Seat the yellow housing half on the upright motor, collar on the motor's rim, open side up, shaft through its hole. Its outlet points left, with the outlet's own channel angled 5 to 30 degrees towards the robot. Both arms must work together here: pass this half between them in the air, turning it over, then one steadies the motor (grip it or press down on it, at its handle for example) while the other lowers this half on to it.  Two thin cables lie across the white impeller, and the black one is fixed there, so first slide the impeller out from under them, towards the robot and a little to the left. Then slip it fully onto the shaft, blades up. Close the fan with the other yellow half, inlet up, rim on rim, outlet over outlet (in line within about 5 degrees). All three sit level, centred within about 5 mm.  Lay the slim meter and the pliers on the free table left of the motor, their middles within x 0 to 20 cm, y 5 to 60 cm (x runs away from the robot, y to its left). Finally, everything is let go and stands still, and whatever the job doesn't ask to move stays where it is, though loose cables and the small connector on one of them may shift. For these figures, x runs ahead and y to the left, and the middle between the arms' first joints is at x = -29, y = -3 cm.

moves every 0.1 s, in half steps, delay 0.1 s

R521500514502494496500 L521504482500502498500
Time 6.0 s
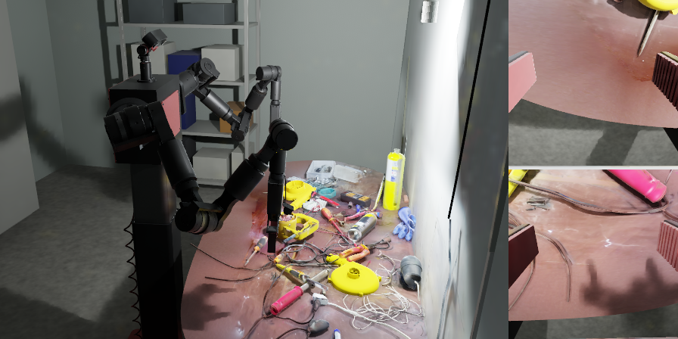C520 R516687583496600501491500400087e471654562 L521684809498600498493498400087e485655840

R543500528503486492500 L539510462
R569498548505478486500 L563518440500506496493e530476493
R588498563506472479500e520480502 L580522425499510492493e537472485
R597498570506470477500e522478502 L587522420501508492491
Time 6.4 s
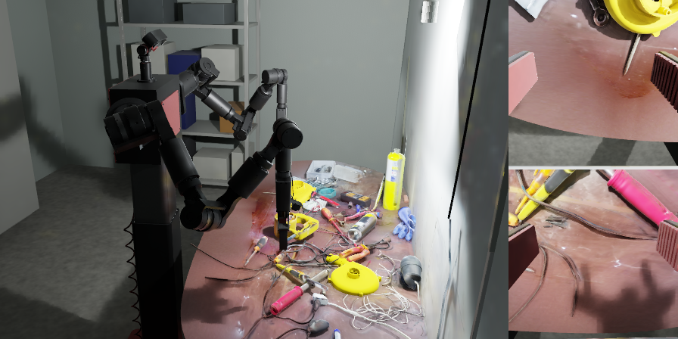C520 R527687591504600504502503400087e473652564 L531687799500600498490498401083e490653837

R599498570506470479500 L591522414499508494500
R599498572506470479500 L591522414499510494494
R599498574506470477500 L591524414499508492495
R599502574506470477500 L591524412499508492493
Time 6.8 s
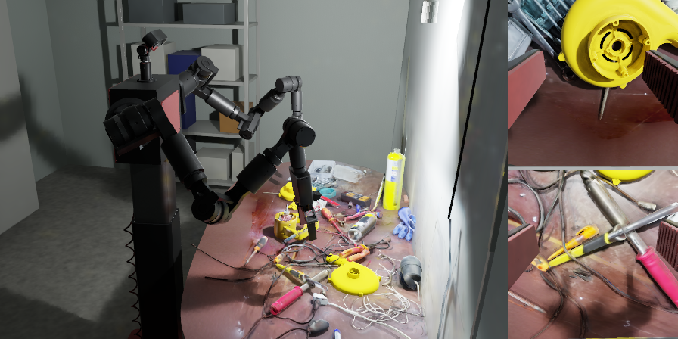C520 R548686606518598511525506403087e478649567 L551692782506600498484499401073e498648827

R599504574506470477500 L591522412499508492500
R597516572506472479496 L589522414499508492494
R597526570506472479500 L587522414499508494500
R590538566506474481493 L566518432500506496495
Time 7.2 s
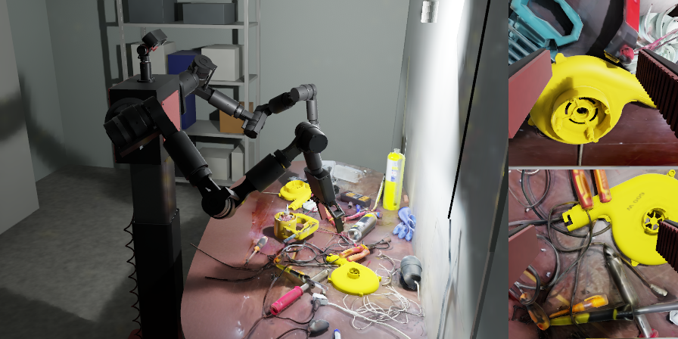C520 R569688621531593521547504412085e481648573 L570697764511599497478500402066e506642814

R586544563506476481500 L550512447500504496500
R567538550505480486500 L526506472
R548530538505486490500 L505502492
R524514518502492496500
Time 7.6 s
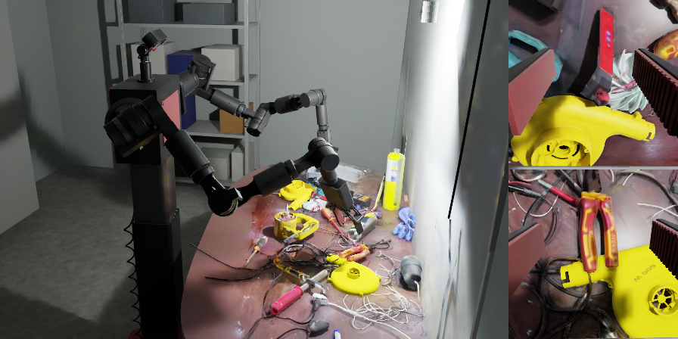C520 R585696633538587530561501421080e482648579 L579699755514599497476500403062e509637805

R506506503
hold
hold
hold
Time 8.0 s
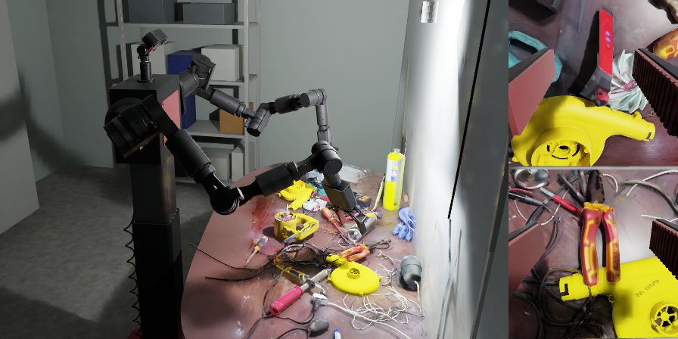C520 R587697635538587532562501422080e483648580 L579699755514599496476500403062e509637805

hold
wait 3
R504520502 L501522494500502500495
R508540505 L505546490500504500495
R511566509500498502493 L507574487500504500489
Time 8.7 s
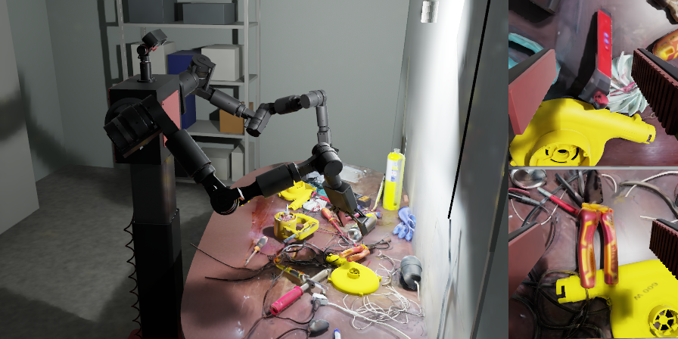C520 R588699635539587532563500422080e483648581 L580701754514599496474500403059e509638804

R515584511502498504493 L511592483500502500493
R517580513502500504494 L507586487500502502494
R520566516 L505572493
R520552518 L506556497
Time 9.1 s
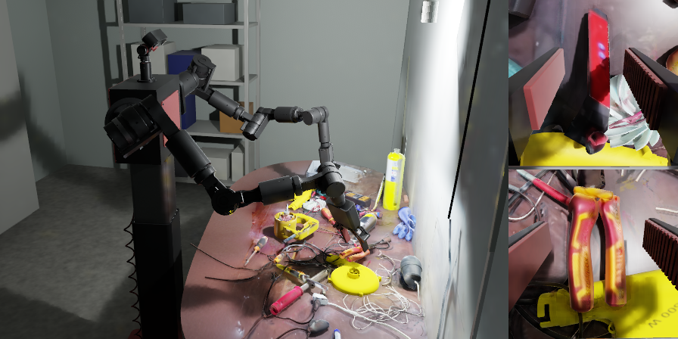C520 R592715637537587532564502423071e482650585 L582718751513599496472500404048e506642802

R518544519 L504546500
R509522511500500500460 L502524500502500500460
R501506506500500502460 L500506500502500500460
R500500502500500500460 L500500500500500500465
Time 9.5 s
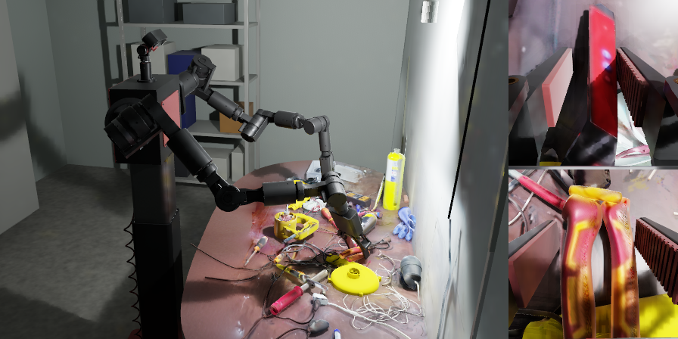C520 R594723640536587533564502423056e483649590 L583726751513599496472500404033e505643800

R502498500500500500460 L500502500500498500470
R500500500500500500460 L500502500500498500470
R500498500500500500460 L500500500500500500470
hold
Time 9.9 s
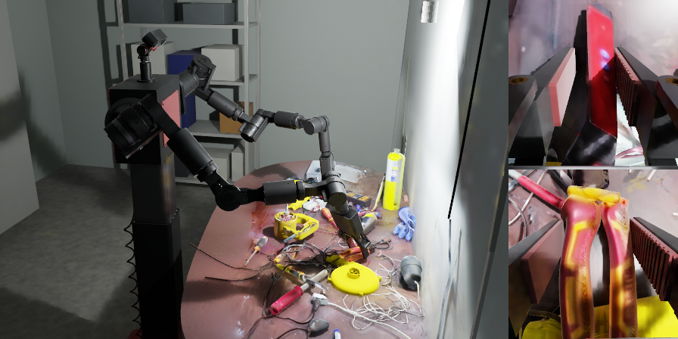C520 R594723640536587532564502423051e484648590 L583726751513599497472501404031e505643800

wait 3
R500474500 L508488501
R500448500 L518476500
R498422504 L516456501
R495408508 L512442501
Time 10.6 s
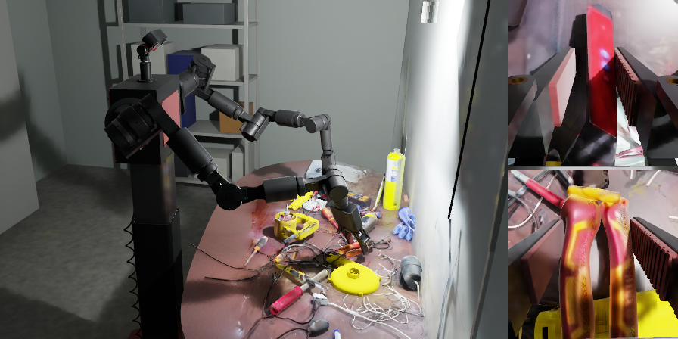C520 R593716640535588532564502424051e484647589 L585723751513599497472501404031e506641799

R478414526502494498490 L508426499
R463424541502490496490 L504414498
R445428559502486498490 L498408500
R434426572504484498490 L494408503
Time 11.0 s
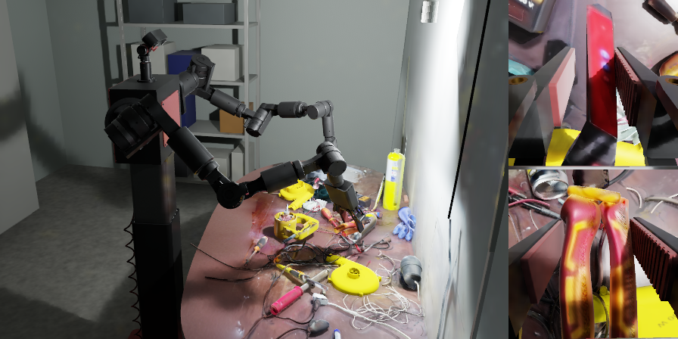C520 R587699647535587535568502426051e485646587 L585708752513599497472501404031e509636800

R427430579504482496490 L469430509498504498490
R421440581504480496490 L443452517498506498490
R417454586504478496490 L414480528500508500490
R416466590504478496490 L399496533502510500490
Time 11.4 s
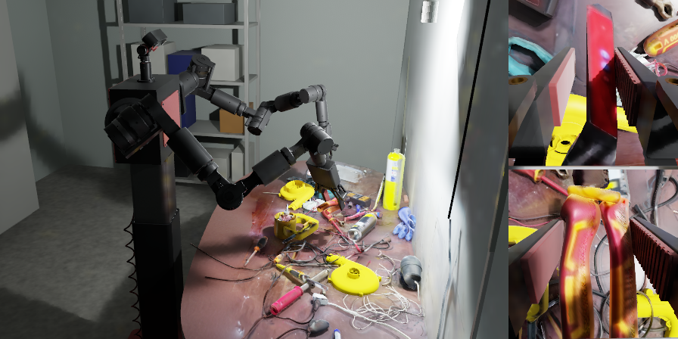C520 R572685663532585541577502436051e484648589 L576694753514599496469500405031e509637805

R412480594506476497490 L391504534500510500490
R410492594506476497490 L389504534500510500490
R410498594506476495490 L389502534500510502490
R408500594506474495490 L389502534500510502490
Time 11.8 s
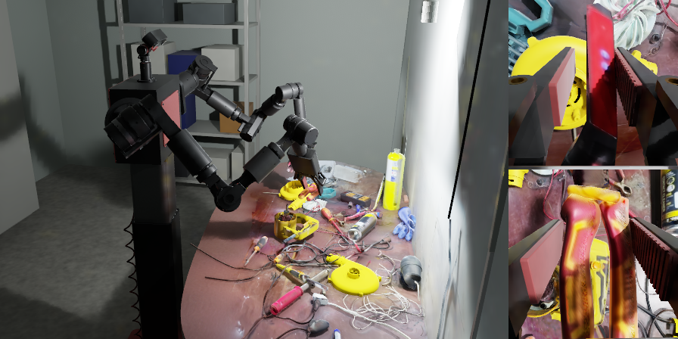C520 R554681682526583549587502450051e481652594 L554694760513599495463500407031e500648816

R408500594506476497490 L389504534500510500490
R410498594506476497490 L389506534500510500490
R410502594506476497490 L396528531500508500490
R410508592506476497490 L402550529500508500490
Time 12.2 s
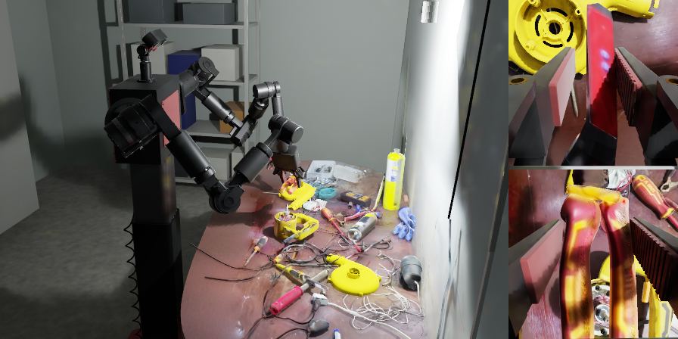C520 R535682702519580557594502466051e476656601 L531695767513599494457500410031e489657825

R412530590504478496490 L422580525
R417550586504482498490 L443600519e404538547
R428576571502490500490 L457602516e409532538
R439594560502494500490 L463598511
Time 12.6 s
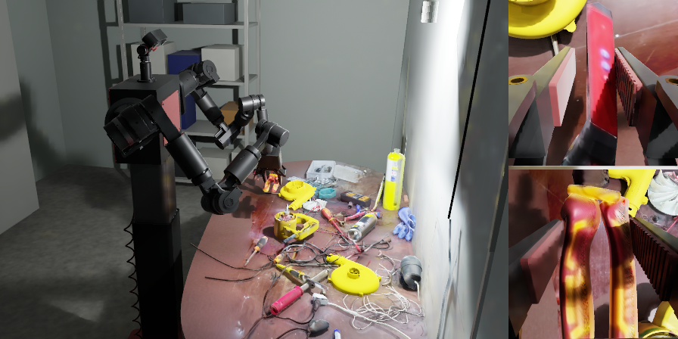C520 R518689720512578561598500480051e470661607 L517711772513599494455500411031e473665834

R448606551 L477576508
R452612544 L489556507
R461600534 L498528502
R468584527 L498508502
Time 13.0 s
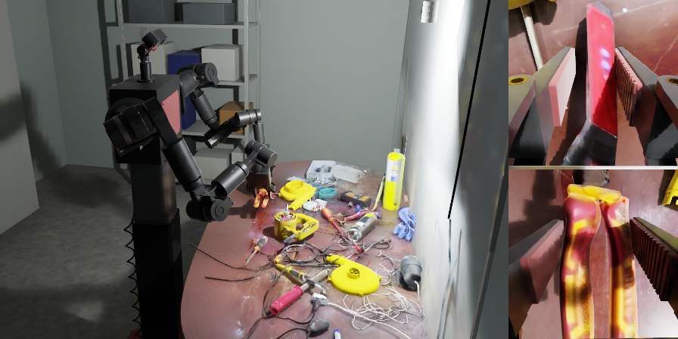C520 R508711730511578562598500482051e459667609 L514725773513599494455500411031e462667839

R481564514
R492548505 Le493508491
R498524500500500500525e507498489 L500498498500500500526e493508489
R498506500500500500525e511494491 L500500498500500500526
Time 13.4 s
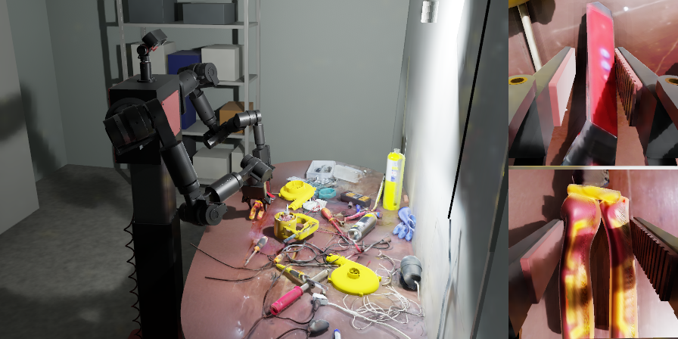C520 R505723733511578562598501482052e454670609 L513726772513599494455500411031e461668839

R500498500500500500524 L500500500500502500524
R500500500500500500508 L500500500500500500508
hold
hold
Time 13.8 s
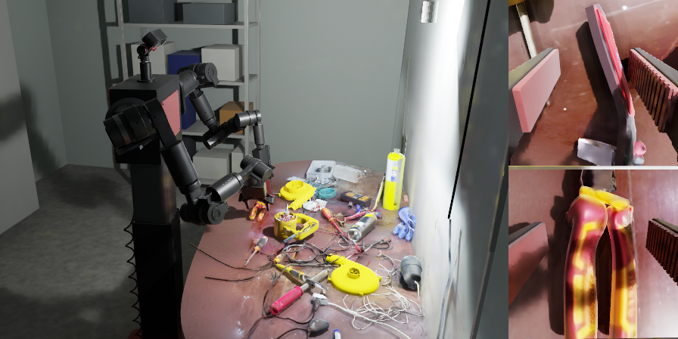C520 R505723733511578562598500482075e455669608 L513726772512599494455500411055e461668838

hold
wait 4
R499476488 L500474502
R496450478 L500446500
R495420466500500500500 L504416498
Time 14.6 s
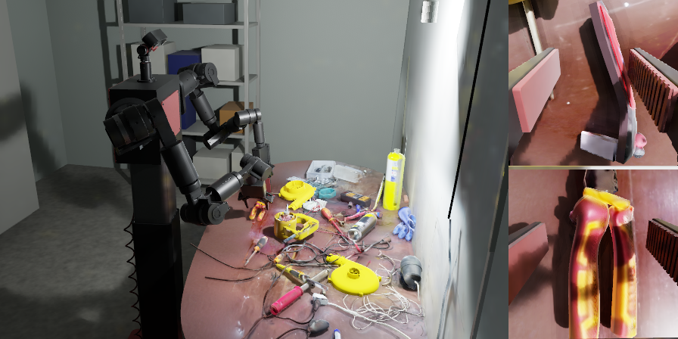C520 R504720731511578562598500483075e456669607 L513723773512599494455500411055e463668837

R496398454 L504396498
R513392445497514508500 L524398502502504498500
R529396437491526517500 L545406506506506497500
R543414442490534521500 L573430512510508497500e582464457
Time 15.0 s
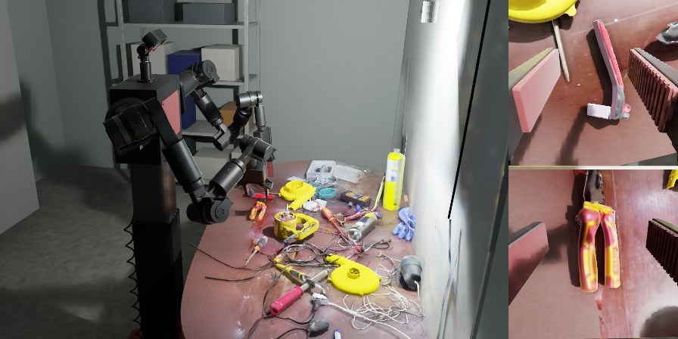C520 R504700721510580559597506475075e462666605 L515703774512599496453502412055e475665830

R553434445488540527500 L596452516512512497500e576456473
R555446443489542529500 L606468523516512497496
R553452441489544529500 L615476528518512496500
R552462435489544529500 L594482524514508497495
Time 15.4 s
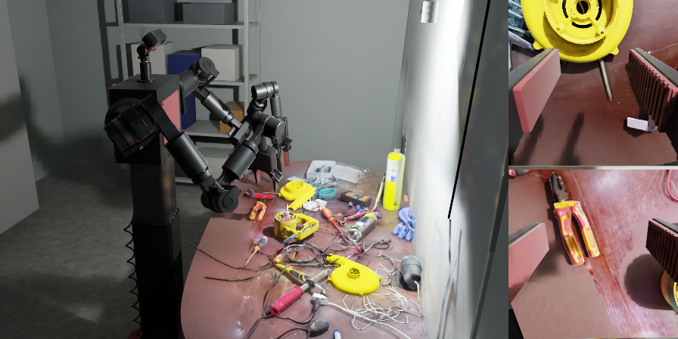C520 R515687708509587549581522445075e472658612 L535694778514599505445512417053e491656825

R552470433489542529500 L572486518510506497500
R552480425489544529506 L537492507504504498500
R549488419489544529506 L510496501
R547494416489542529508
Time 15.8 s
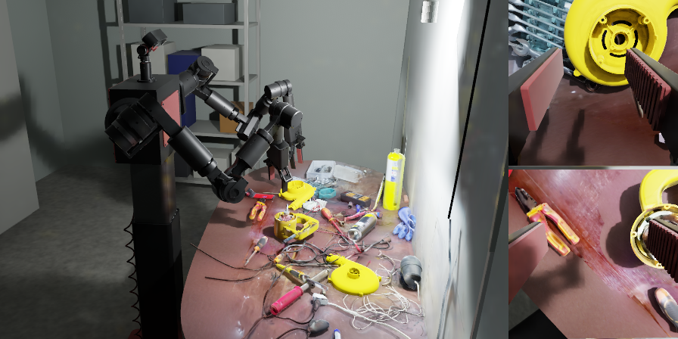C520 R525682693503592538552531421078e479650616 L547691781516598510442517420050e498649825

R547496416489542529505
R536498433490534523505
R528498449493524517500
R516500475497512510500
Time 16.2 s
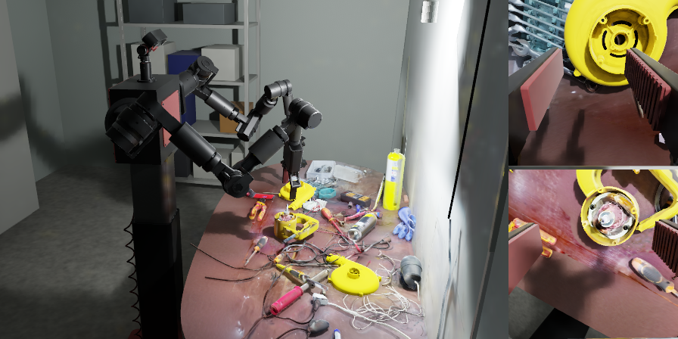C520 R533682677495595531522531408083e485644614 L547691781516598510442517420050e498649825

R505500493
hold
hold
hold
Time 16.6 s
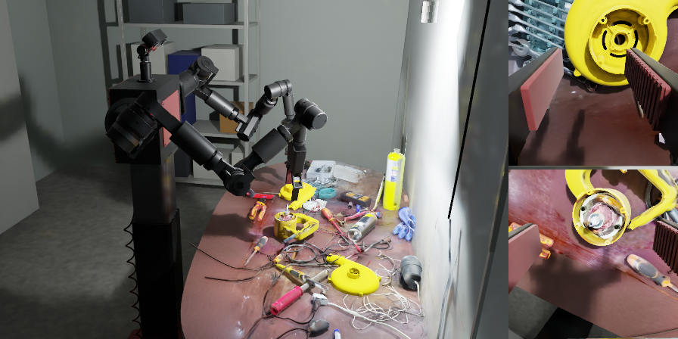C520 R535682675494595530518531407084e486643614 L547691781516598510442517420050e497650826

L508530505500500502487
L515560509498500504487
L515580513497498506482
L517592515497498506492
L511580513500498504494
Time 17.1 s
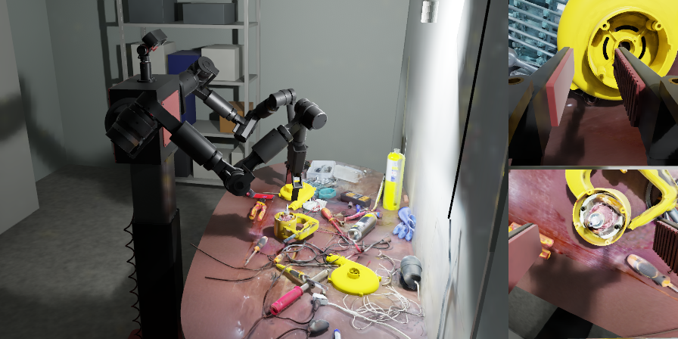C520 R535682675494595530518531407084e486643614 L551707782512599507441513420026e493652828

L505564510
L502534504500500500475
L498510502500500500475
L500502500500500500486
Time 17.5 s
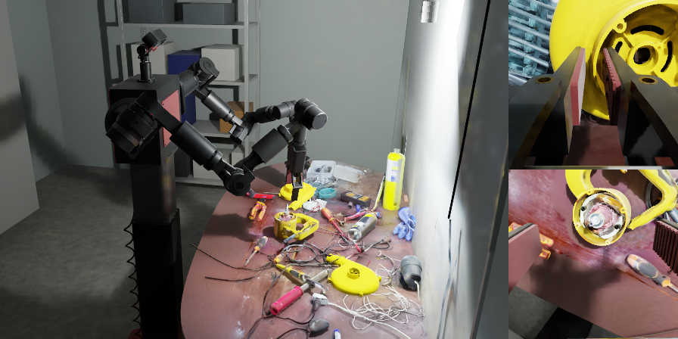C520 R535682675493595530518531407084e486643614 L552715784512599508442514420004e490654830

hold
hold
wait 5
R497494492512502499500 L500474500
R495488484522504500500 L500448500
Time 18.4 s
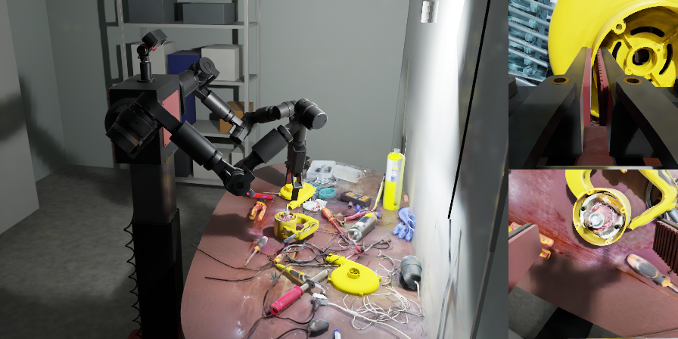C520 R534681675494594532518533407084e486644613 L552714784512599508441513420004e491654830

R493482470536508503495 L502418496498500500497
R491474465549510504495 L501400494496498500497
R492472459553510503491 L497404466480496506497
R490474459553510503495 L491414443467494511497
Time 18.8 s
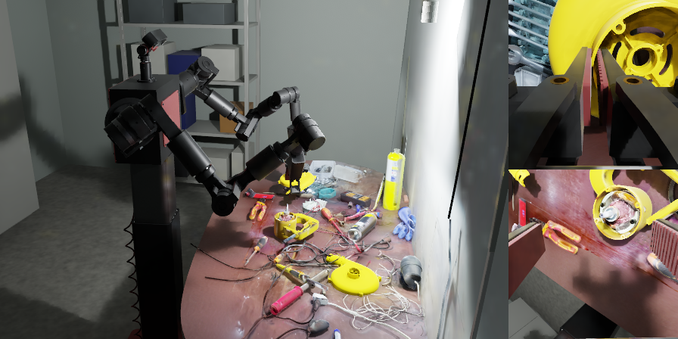C520 R533675669495578562512562423077e478655605 L551696781509600502442507419004e497650827

R490474459554510503493 L485434425457492516497
R490472459555510505495 L484452415451492518497
R490472459555512505492 L482458411450492521497
R491470461555512505495 L480458411448490521497
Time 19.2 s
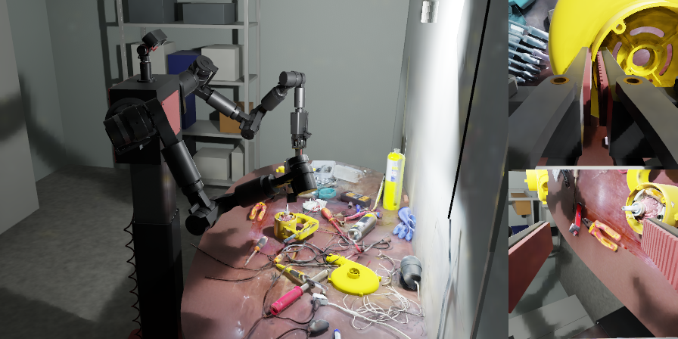C520 R531669662498552586507585448069e468664601 L548685766498596474448477418004e499649824

R491472469555510505492 L480458411448490521497
R492474479554510503495 L482456411450490521497
R498484520553510505491 L480458413450490521497
R503492558551508506494 L480458413450492521497
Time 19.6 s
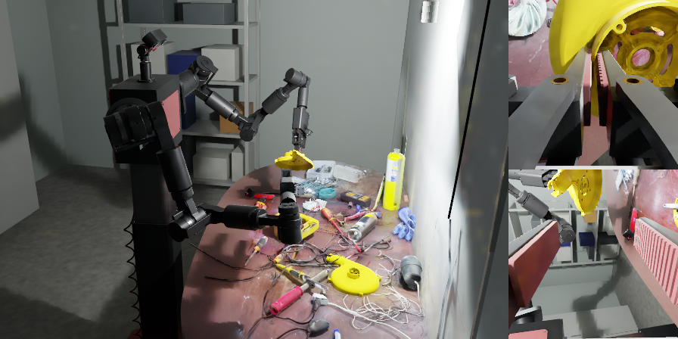C520 R529663657504514599503599486059e459670604 L544675747489578439460440431004e495655820

R504496566541506504492 L480460413450492521497
R503498558532506503500e465510533 L478458412448490521497
R501498532518502502500e474510506 L478458414450490521497
R499502508 L478458416450490523497
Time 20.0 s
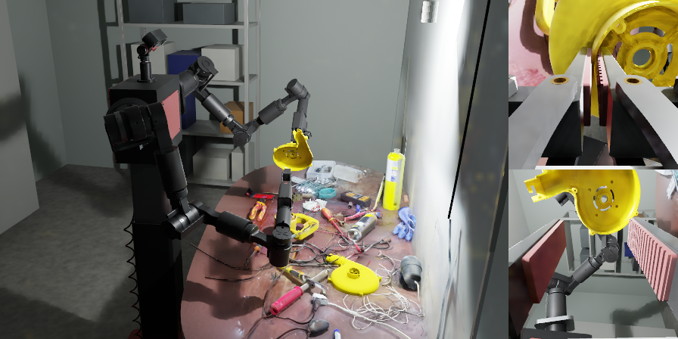C520 R530662669508487599501599513050e452673613 L540666729484548414475414457004e486664813

R500500500 L478458414448492523497
L478460414448492521497
Re488508483 L478460416450490523497
Re488508477 L479460418452492522497
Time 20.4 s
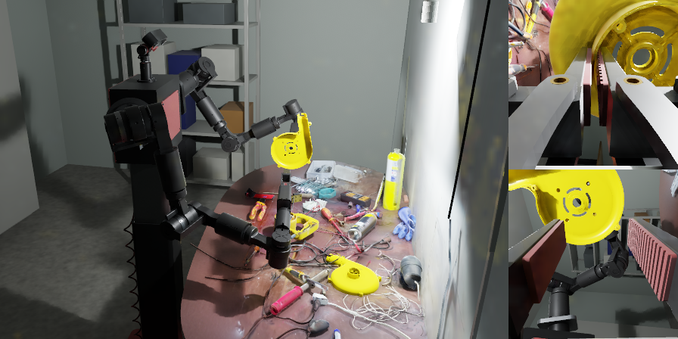C520 R530662669508486599501599514050e451673612 L536657710486510402490401491004e474672802

L484468435461494517497e445518469
L488476451471494513497e459512490
L492492475487498507497
Re491506487 L495500492
